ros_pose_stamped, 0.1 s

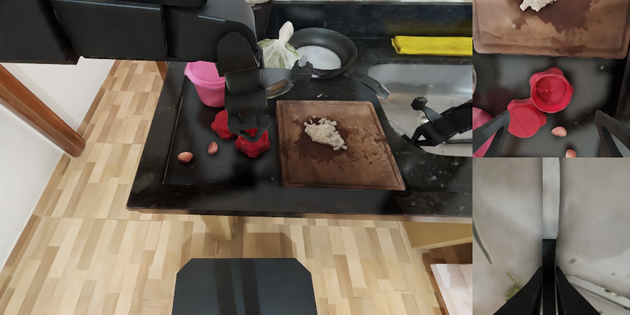R 592 -536 -141, 13 9 -99, 47 -88 -2, 14. L 494 -4 92, 1 -20 -98, -100 -1 0, 95. Base. Camera 217 26 413, 50 1 -86, 0 -100 -1
right_pose: {position: {x: 0.5919, y: -0.5361, z: -0.1408}, orientation: {x: -0.967, y: -0.243, z: -0.077, w: 0.029}}
right_gripper: {position: 0.0139}
left_pose: {position: {x: 0.4938, y: -0.0042, z: 0.0923}, orientation: {x: 0.706, y: -0.701, z: 0.075, w: 0.071}}
left_gripper: {position: 0.0946}
base: {forward: 0.0000, left: 0.0000, turn_left: 0.000}

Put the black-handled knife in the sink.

right_pose: {position: {x: 0.5922, y: -0.5371, z: -0.1438}, orientation: {x: -0.967, y: -0.243, z: -0.076, w: 0.028}}
right_gripper: {position: 0.0082}
left_pose: {position: {x: 0.4940, y: -0.0063, z: 0.0918}, orientation: {x: 0.706, y: -0.700, z: 0.079, w: 0.076}}
left_gripper: {position: 0.0961}
